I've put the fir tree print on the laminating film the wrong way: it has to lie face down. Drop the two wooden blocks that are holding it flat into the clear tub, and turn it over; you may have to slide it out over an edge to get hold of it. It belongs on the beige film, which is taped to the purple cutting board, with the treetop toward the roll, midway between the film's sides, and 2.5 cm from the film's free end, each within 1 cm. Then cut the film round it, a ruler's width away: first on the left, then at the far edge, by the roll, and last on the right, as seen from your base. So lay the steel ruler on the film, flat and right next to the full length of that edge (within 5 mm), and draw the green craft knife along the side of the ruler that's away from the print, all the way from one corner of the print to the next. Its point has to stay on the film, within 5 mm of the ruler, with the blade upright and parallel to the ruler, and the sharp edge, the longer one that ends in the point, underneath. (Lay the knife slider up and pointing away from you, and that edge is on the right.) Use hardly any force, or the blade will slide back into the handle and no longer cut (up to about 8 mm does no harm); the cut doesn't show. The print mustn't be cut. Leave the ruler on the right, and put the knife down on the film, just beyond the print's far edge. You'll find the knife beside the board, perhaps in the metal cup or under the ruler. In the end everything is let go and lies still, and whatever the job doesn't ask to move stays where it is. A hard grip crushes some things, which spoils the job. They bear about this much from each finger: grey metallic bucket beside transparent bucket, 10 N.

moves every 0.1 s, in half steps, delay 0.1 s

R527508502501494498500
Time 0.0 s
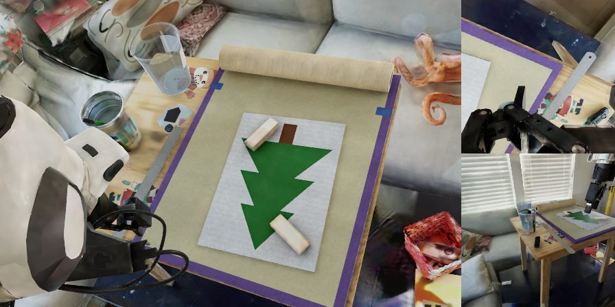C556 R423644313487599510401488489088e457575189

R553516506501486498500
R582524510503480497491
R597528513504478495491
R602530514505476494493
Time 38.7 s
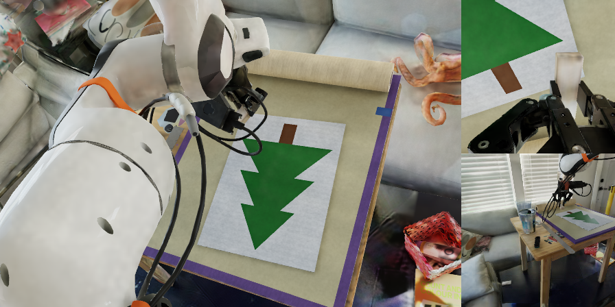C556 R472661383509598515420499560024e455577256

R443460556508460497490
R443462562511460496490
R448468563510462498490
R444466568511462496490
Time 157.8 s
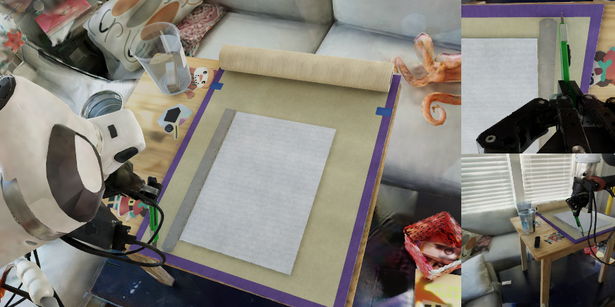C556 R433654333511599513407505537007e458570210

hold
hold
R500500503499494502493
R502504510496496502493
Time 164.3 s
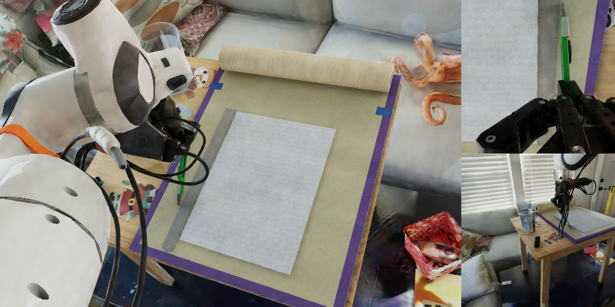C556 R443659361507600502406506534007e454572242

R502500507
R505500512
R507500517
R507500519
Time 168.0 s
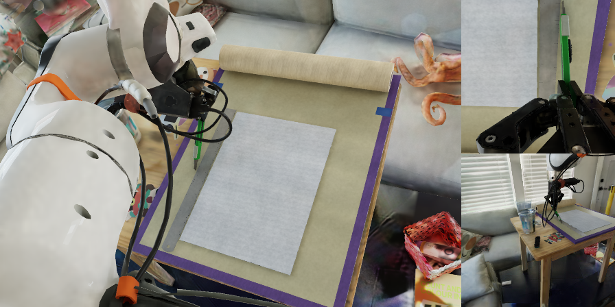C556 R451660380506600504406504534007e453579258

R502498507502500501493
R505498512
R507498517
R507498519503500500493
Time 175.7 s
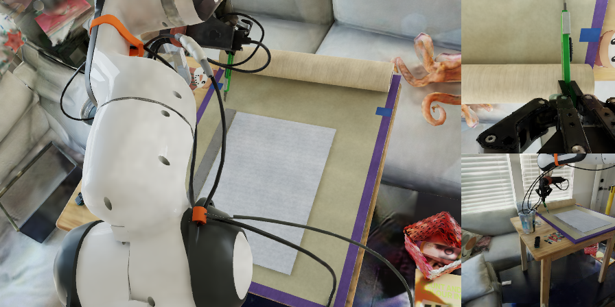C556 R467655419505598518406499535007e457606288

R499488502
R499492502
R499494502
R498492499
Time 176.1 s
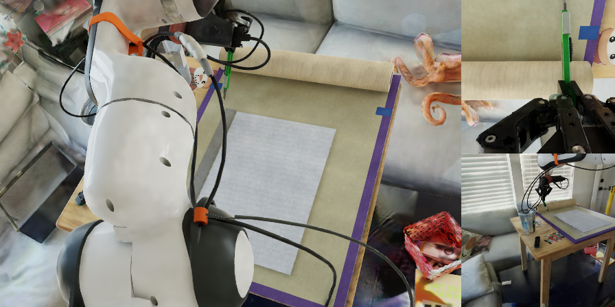C556 R467654419505598518406499535007e458607289

R498492499
R498494499
hold
hold
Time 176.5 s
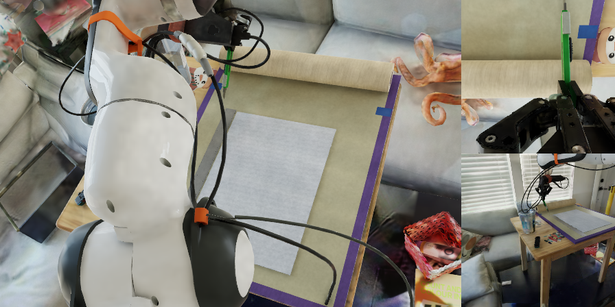C556 R467653419505598518406499535007e458607289

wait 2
R505504494499510504493
R513508488498520509493
R524512481497534513493
R529516475493544518493
R533518471491550519493
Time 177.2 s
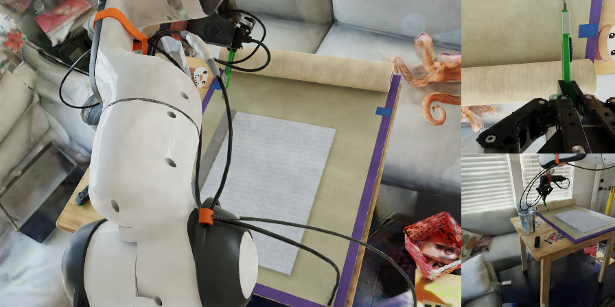C556 R469654418501599517411494545007e460607289

R533518468490552521493
R533518468490554521493
R533518465490556521493
R534518464490556521493
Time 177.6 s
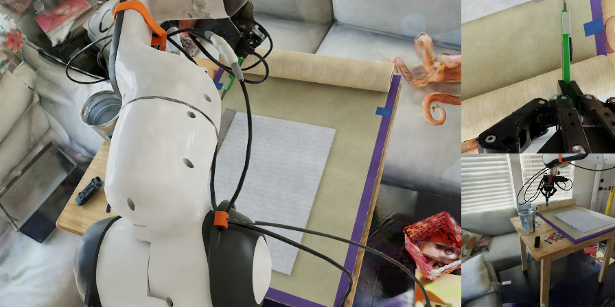C556 R474656415495599513424487563007e463607288

R534516461490556521493
R534514458490556521493
R532512457489558522493
R532512457489558522493
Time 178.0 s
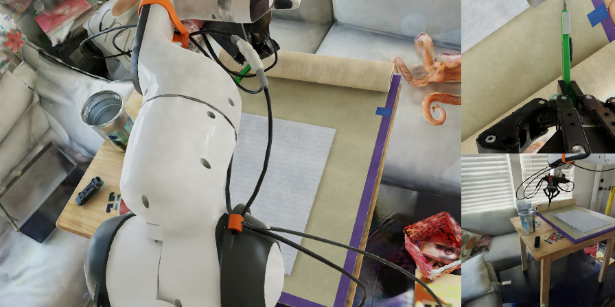C556 R480660412486598511447483583007e467606287

R532512457490558521493
R532512457490558521493
R534512458492558522493
R534514461493558520493
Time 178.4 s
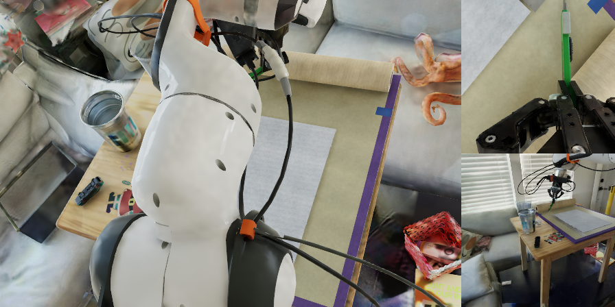C556 R485662408477597511472483595007e470603284

R534514461493558520493
R534516461493560520493
R534516461492560522493
R535516459492560522493
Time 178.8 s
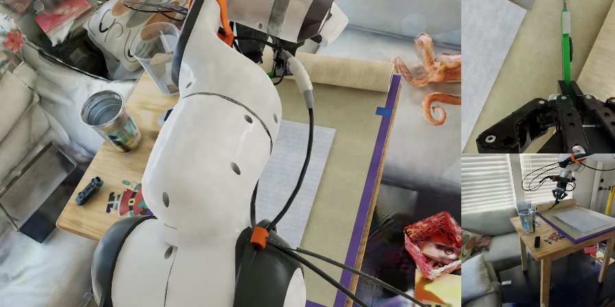C556 R490664404470594514499485599007e472599281

R535516459492560522493
R535516459491560519493
R534514458491560519493
R531514458491560519493
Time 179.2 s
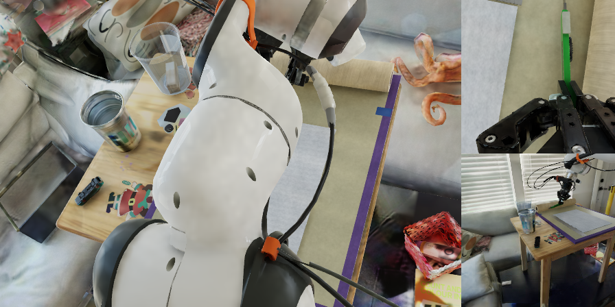C556 R496666401463591518526491596007e474596278

R531516458492560522493
R528522461493552518493
R523526464494544513493
R515522471495532509493
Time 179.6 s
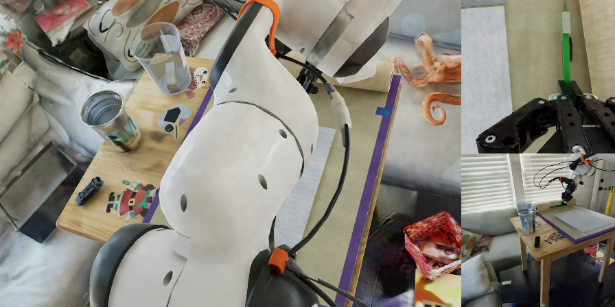C556 R500668398460588523546498589007e475594275

R507522477496524505493
R503518481499516502493
R503518484500514500493
R502518486500512500493
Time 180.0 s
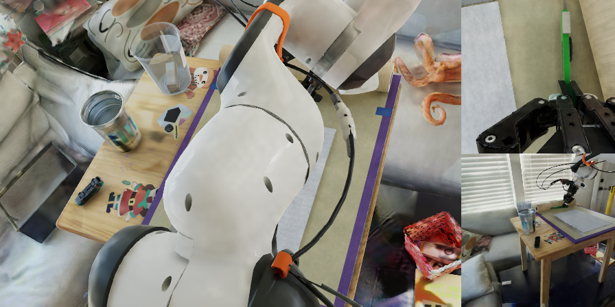C556 R501672396458587525553501585007e475593274

R502516486498512499493
R502516486498510499493
R501514487500510497493
R501512490501510498493
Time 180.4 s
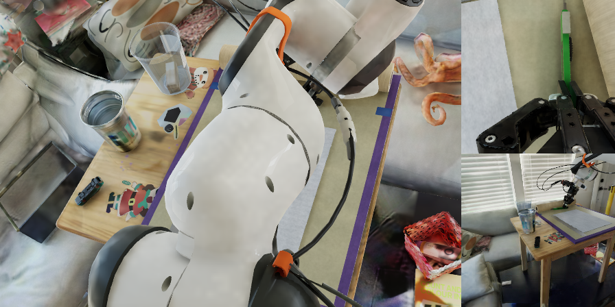C556 R501674396458587525553501585007e475593274

R501508490501508498493
R501506490501508498493
R501506490500508497493
R501506490500508497493
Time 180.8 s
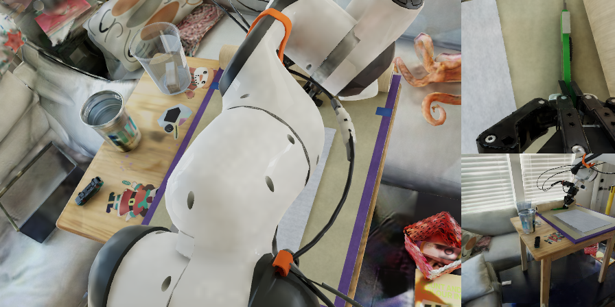C556 R501674396459587525554501584007e475593274

R499506486498506499493
R499506486
R498506487
R499506492
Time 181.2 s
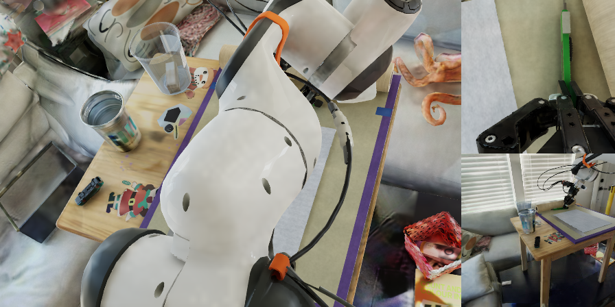C556 R501674396460588527556500583007e474591273

R501506496
R501506498
R503506500
R503504500
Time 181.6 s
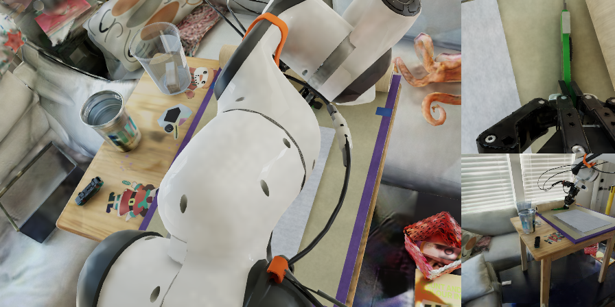C556 R501674395460588527557501582007e474591272

R503504500
R503504500
R503504500
R503504500
R503504500
R503504500
R503504500
R503504500
R503502500500500500521
R503498500500500500521
R502498501500500500520
R497492503500500500511
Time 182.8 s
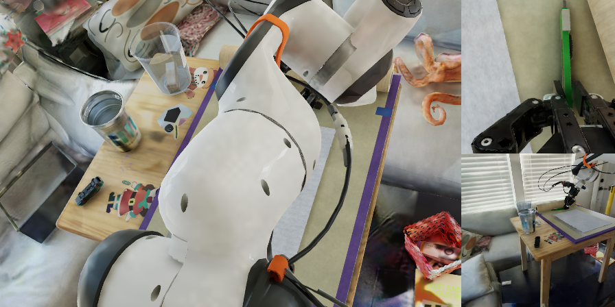C556 R502675394460588526557501582021e474591272

R496488505
R496488505
R496488505
R496488505
R496488505
R496488505
R496490505
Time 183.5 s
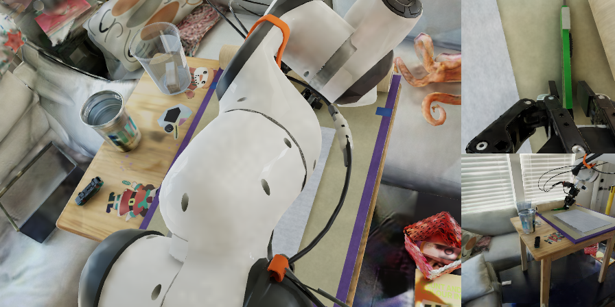C556 R502675394460588526557501582028e474591272

R497492503
R498494499
hold
hold
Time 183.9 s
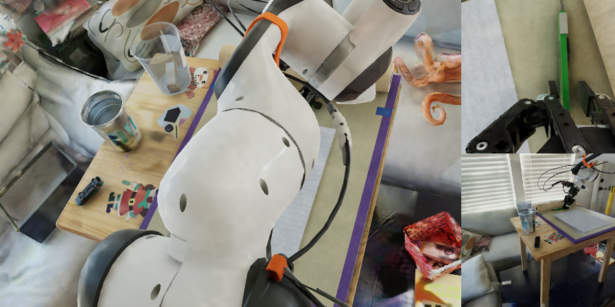C556 R501674395460588527557501582028e474591272

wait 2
R501486498
R503470497
R502446491500498500500
R502426489501496498500
R490426472503486497500
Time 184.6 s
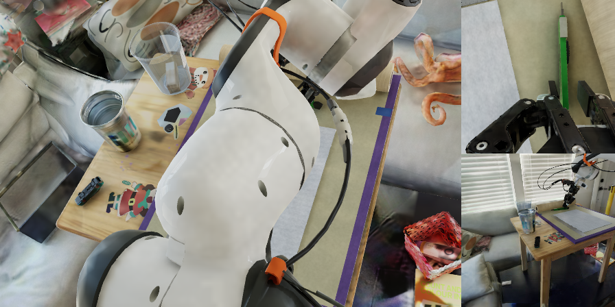C556 R501670395460588526556501583028e474590271

R476434461504478493500
R458462445504466490500
R440486435506456487500
R445502444505464491500
